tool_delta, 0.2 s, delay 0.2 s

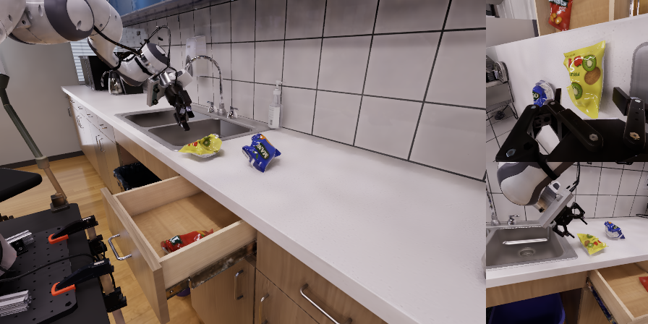R -198 234 943, 45 65 -61, -36 76 54, 74. Camera 339, 0 38 92, 100 -1 0

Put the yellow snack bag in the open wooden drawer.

R496512505500500496500
